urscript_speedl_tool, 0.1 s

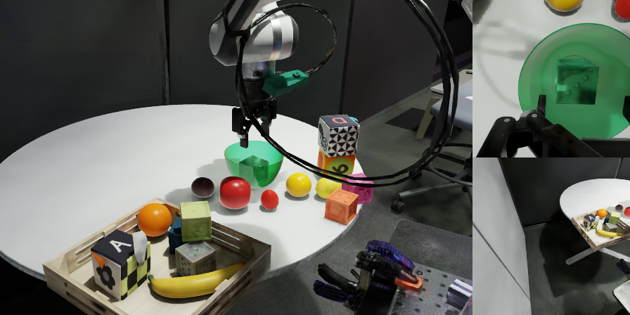R 47 456 1023, 2 100 -2, -66 0 -76, 80. Camera 570, 0 44 90, 100 0 0

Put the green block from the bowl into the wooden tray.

speedl(in_tool([0.000, 0.000, 0.000, 0.00, 0.00, 0.00]), a=5)
rq_move(22)
